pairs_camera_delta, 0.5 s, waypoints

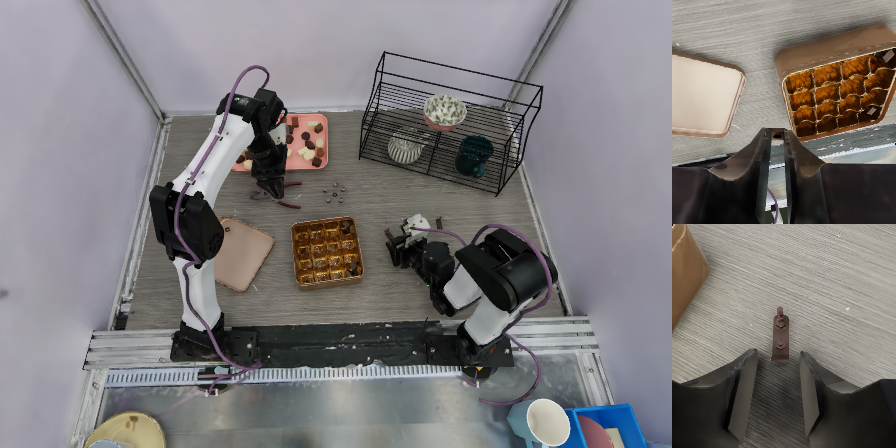R 162 47 1003, -44 -59 68, 88 -42 22, 35. L -141 -82 904, 18 42 89, 98 -4 -18, 12. Camera 939, -1 -45 -89

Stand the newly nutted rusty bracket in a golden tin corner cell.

R: position x=-3 y=-6 z=+8 rotation rx=+1.2 ry=-0.2 rz=-0.1 grip=+1 | L: position x=+0 y=+0 z=+0 grip=-12
